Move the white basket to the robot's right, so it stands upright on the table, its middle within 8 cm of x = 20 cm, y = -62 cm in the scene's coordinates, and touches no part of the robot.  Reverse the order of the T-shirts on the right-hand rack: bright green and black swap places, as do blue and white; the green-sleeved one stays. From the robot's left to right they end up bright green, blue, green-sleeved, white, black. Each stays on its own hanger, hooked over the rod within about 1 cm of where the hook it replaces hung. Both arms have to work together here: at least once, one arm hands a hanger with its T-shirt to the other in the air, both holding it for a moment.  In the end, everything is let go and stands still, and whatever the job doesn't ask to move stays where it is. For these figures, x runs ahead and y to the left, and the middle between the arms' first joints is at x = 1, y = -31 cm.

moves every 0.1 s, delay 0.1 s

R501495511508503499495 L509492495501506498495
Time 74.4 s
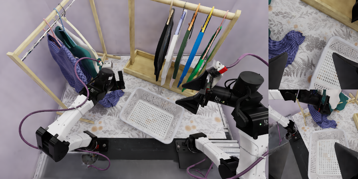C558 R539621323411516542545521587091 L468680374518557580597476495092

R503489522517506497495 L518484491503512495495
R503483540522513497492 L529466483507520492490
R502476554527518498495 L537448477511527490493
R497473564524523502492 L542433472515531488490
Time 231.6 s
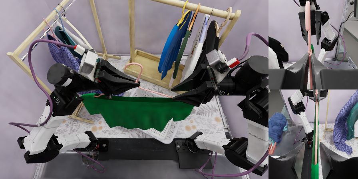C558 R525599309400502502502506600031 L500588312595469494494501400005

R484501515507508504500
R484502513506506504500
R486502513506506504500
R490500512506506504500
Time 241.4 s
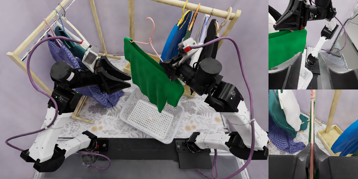C558 R523612355443505582582499557004 L493605326598484508504471404036

R497486542506528505496 L508569531482487518500
R499483536507526506496 L507572531484487519500
R502478532507525507496 L506574530486488521500
R504477529508524507496 L503574527488488522500
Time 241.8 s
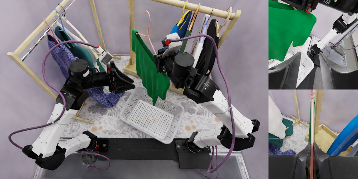C558 R518616369465506593594497535004 L496626337597504522522453414039

R504478528508523506496 L500572525491489524500
R504482527507523505496 L497572522494490525505
R504486526506522504496 L494572521495492527505
R507487526506522504496 L491569518497493527505
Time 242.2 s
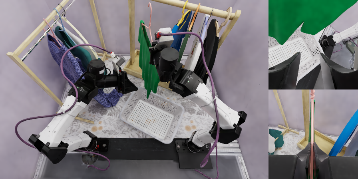C558 R516615379485501599599497515004 L498649347590531531544448427042

R510488525506522504496 L489568518497495527500
R514488525506522503496 L487568516496495527500
R517488526505522503496 L485567516494495526500
R521489527505523502496 L482563515493494525500
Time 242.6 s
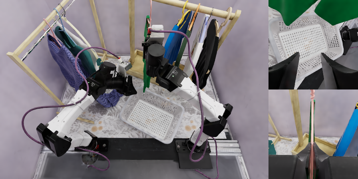C558 R514616388503498600600498497004 L495671355575556534562456436045

R522490527505522502496 L480561514492493523500
R523492525504521501496 L477556513492492522505
R523493524503520500496 L476553513493492521505
R523493523503519500496 L477545512494494519500
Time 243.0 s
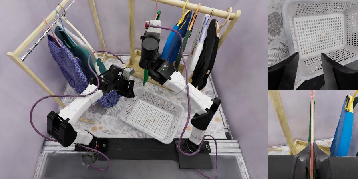C558 R518617398523495597597499477004 L490691360557575532577464446048

R523494522503518500496 L478541511495495517500
R522496521503517500496 L483527506497497513500
R520496520502515499496 L488516502499500508500
R516496515501512499496 L493504499500501505500
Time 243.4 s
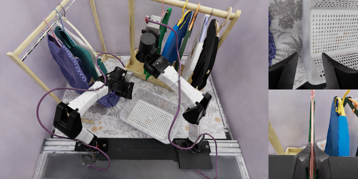C558 R523618406540492592592500460004 L485704363542586530585473455049

R513495510501508499496 L496499498501502502500
R510494503500505499496 L497498498501502502500
R507494500 L498498497501503501500
R505493498 L498498497501503501500
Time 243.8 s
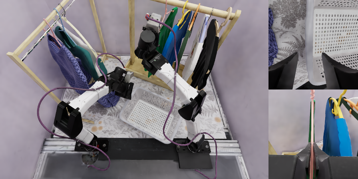C558 R526618410547491588588500453004 L484705364541586530586475455049

R504495499 L498498497501503501500
R503497499 L498498497
R503497500 L498497497
R502498500 L499497498
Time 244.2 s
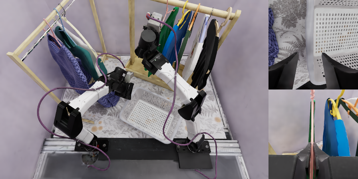C558 R527617410548491587588501452004 L484705363540587529586476454049

R502499500 L500497499
L500497499
R500503500 L501496500
R500503500 L501497500
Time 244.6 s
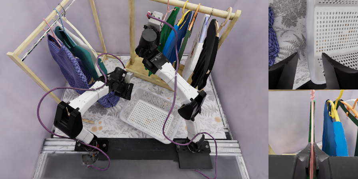C558 R527616410548491587588501452004 L484705363540587529585477453049

R500502500 L501497500
hold
hold
hold
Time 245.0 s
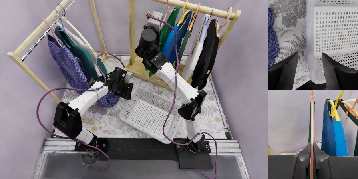C558 R527617410548491587588499452004 L484704363540587530585477453049

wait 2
R501503503
R503506506498499500496
R507508512
R510509517499499501496
